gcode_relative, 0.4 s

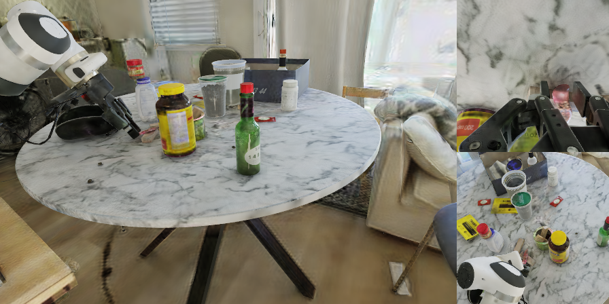R 453 -38 24, 36 -34 -87, 67 75 -2, 33. Camera 85 -659 280, 70 56 -44, 61 -79 -5

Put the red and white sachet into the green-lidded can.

G91 G1 X0.1 Y0.0 Z-0.1 A0.0 B0.0 C0.0 S32.4
